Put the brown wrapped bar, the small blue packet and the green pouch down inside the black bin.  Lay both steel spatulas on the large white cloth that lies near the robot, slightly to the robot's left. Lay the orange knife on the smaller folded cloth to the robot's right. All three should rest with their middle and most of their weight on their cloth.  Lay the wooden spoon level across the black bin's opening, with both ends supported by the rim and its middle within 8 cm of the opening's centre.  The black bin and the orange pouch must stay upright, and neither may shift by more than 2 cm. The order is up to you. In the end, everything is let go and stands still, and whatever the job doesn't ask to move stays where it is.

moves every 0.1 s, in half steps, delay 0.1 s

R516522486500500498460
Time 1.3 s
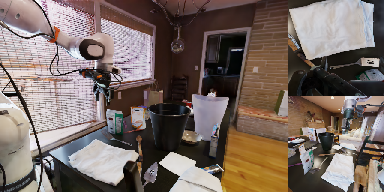C513 R447553433489599506420488558089e380464337

R530542470500498498460
R547562457499498496460
R543554462499496496462
R547558459499496496472
R549560459499496494482
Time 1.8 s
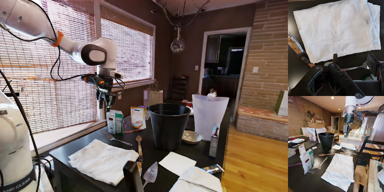C513 R451560428489599505420488559051e381464338

R556568454501494492492
R545554461501494494500
R547556459501494494500
R549558457501494494500
R556566452499494494500
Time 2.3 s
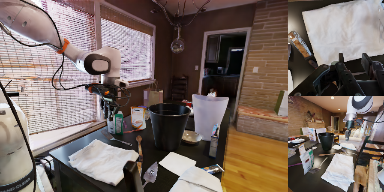C513 R459571421490599504419490558037e384463341

R545552461499496494500
R547556459499496494500
R549558459499494494500
R556568452499494492500
R545554460499494494500
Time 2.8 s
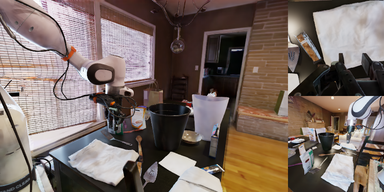C513 R467581414492600503418492557037e389462344

R547558459499494494500
R549558457499494494500
R556566452499494494500
R545554460499494494500
R547558457499494494500
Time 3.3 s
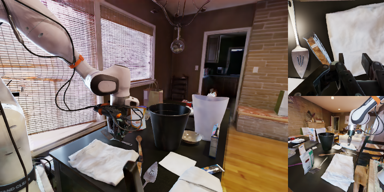C513 R474591407493600503418493556037e394462349

R551560457499494494500
R556568450499494492500
R545554458499494494500
R545558458499494494500
R549558457499494494500
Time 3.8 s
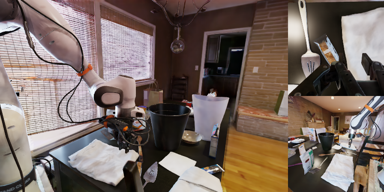C513 R481601400495600502417495555037e403462355

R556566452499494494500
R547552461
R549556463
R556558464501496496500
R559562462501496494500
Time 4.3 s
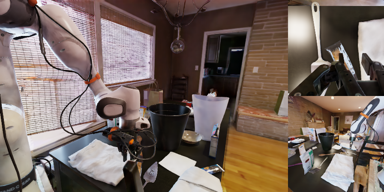C513 R487611392497600500415497553037e412464361

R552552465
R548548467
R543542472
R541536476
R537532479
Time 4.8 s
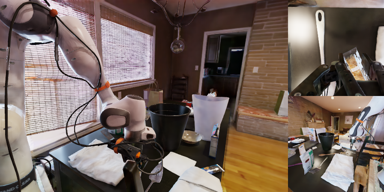C513 R494621386498600500415498553037e421468367

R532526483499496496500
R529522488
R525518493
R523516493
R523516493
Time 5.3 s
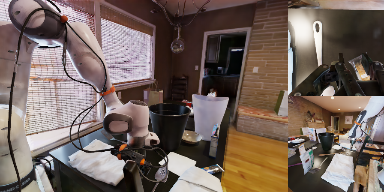C513 R497625383498600499414499552037e426471370

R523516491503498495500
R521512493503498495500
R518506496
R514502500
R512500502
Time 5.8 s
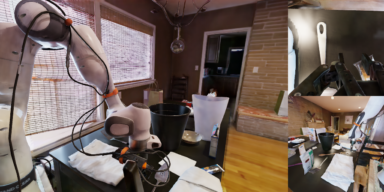C513 R499627382498600499414499551037e428472371

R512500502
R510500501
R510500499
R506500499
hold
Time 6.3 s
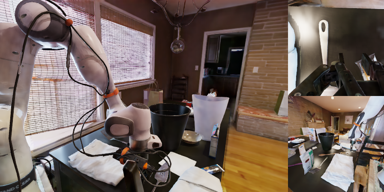C513 R500627382500600500414500551037e429472371

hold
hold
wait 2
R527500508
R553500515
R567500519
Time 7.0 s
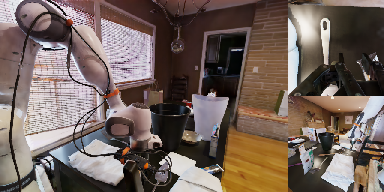C513 R503626383501600500414501551037e430473371

R551504515
R542506512499502504500
R534506511499502506500
R532502512499502506500
R528500510499502506500
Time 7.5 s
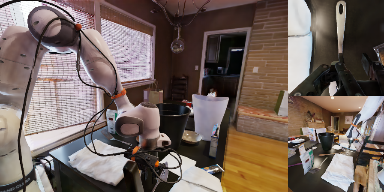C513 R513627385503600500414502551037e434476374

R521500509499502506500
R517500508501502506500
R513500508501502506500
R513500506501502506500
R513500506499502506500
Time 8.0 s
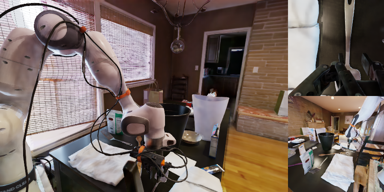C513 R517627387503600500414502551037e436478375

R507498505499502506500
R503498504499502506500
R496498503499502506500
R494498501499502506500
R492498501499502506500
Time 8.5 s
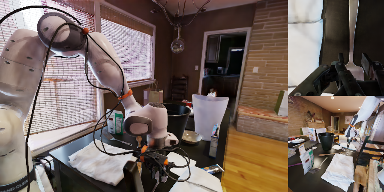C513 R520627387503600500414502551037e438479376

R492498501499502506500
R494496501
R496496499
R498498498
R497498496
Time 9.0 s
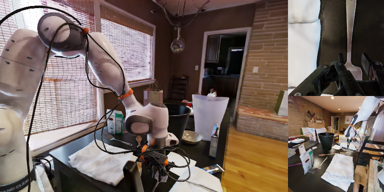C513 R519627388500600500414500551037e438479376

R499498496
R499498496
hold
hold
hold
hold
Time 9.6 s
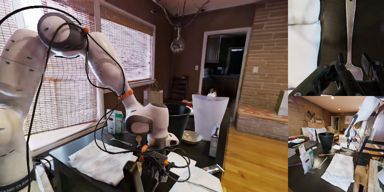C513 R519627387500600500415500552037e438479376

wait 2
R498504500
R498510502
R498514502500498500500
R498520502
R500526502
R502526502502496500500
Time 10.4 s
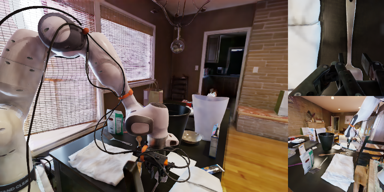C513 R518627387500600499414500552037e438479376

R505528503
R507528505
R511528505503496495500
R513528504503496495500
R515530504503496495500
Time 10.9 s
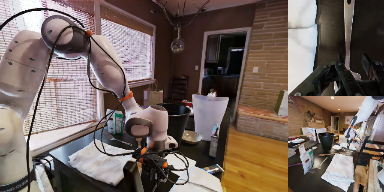C513 R517631387498600498414499551037e440481377

R515528504503496495500
R515530504505496495500
R515530504505498495500
R515530506505498495500
R515530506505498495500
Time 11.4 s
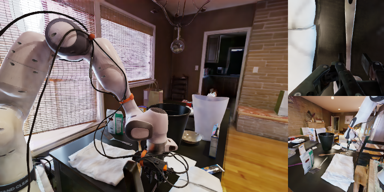C513 R517634387498600498414499551037e441482377

R515530506505498495500
R515530506505498495500
R515530506505498495500
R515532506505498495500
R513530506505498495500
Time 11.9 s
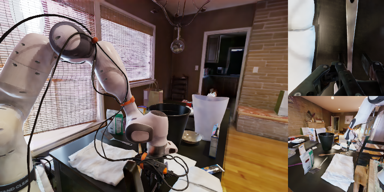C513 R517637387498600497414499551037e443484378

R513530506505498495500
R513532506505498493500
R513530506505498493500
R513536506505498493500
R500500500500500500500
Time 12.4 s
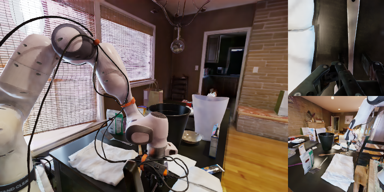C513 R517638387498600498414499551038e444485378

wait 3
R500500500500500500463
R500500500500500500463
R500500500500500500466
R500502498500500500476
R500502498500500500487
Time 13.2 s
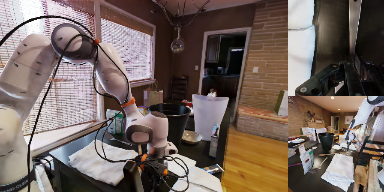C513 R517638387498600498414499551013e444485378

R500502500500500500489
R498502500500500500489
R498502500500500500489
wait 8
R496460501
R494418503500498500490
R485400508500492500490
R476390513502486500490
R452404521504476499490
